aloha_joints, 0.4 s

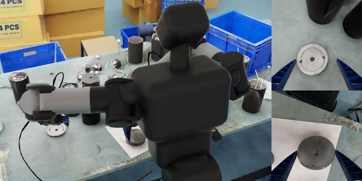R joints -91 -19 91 -102 104 -67 -5, 219 79 53, -5 7 -100, -37 93 9, 93. L joints -44 85 -70 -77 -58 -35 -47, 417 421 45, 36 -28 -89, -46 -88 9, 101. Camera -860 464 1163, 76 -27 -60, -33 -94 0
[-0.773, 1.489, -1.220, -1.352, -1.009, -0.603, -0.812, 0.99, -1.581, -0.325, 1.582, -1.787, 1.818, -1.178, -0.090, 0.91]

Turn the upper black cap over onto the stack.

[-0.874, 1.527, -1.188, -1.306, -0.872, -0.888, -0.979, 1.00, -1.592, -0.528, 1.542, -2.030, 1.952, -1.033, -0.141, 0.80]
